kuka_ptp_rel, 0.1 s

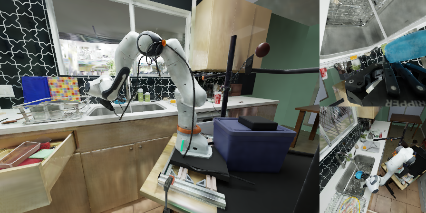R joints 35 24 -29 -110 -58 105 148, 595 -134 100, 0 -92 -39, 94 -14 32, 6. Camera -93 631 266, 39 -90 -22, -92 -40 0

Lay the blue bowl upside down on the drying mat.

PTP_REL {A1 -0.63, A2 0.24, A3 -0.67, A4 0.27, A5 0.29, A6 0.42, A7 -0.42}
GRIP(0.1)
